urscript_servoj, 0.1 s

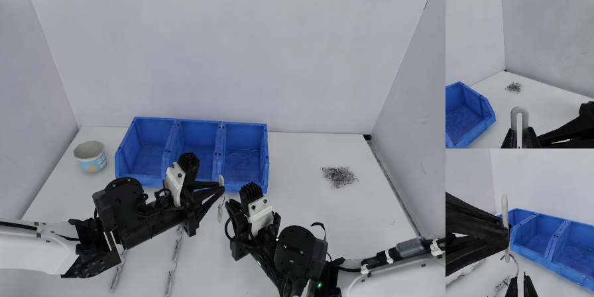R joints 68 98 39 58 34 0, 254 -18 221, 83 56 -1, 56 -83 1, 7. L joints -56 88 41 46 -1 0, 261 15 265, 57 -82 -2, -82 -57 0, 12. Camera -133 0 706, 76 1 -65, 2 -100 2
servoj([1.1907, 1.7176, 0.6867, 1.0154, 0.5994, -0.0047]) # right
rq_move(235) # right
servoj([-0.9842, 1.5339, 0.7221, 0.7999, -0.0240, -0.0050]) # left
rq_move(222) # left

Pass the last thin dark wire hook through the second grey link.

servoj([1.2313, 1.6378, 0.5800, 1.0301, 0.6374, 0.0016]) # right
rq_move(234) # right
servoj([-0.9813, 1.5359, 0.7203, 0.7948, -0.0163, -0.0054]) # left
rq_move(232) # left
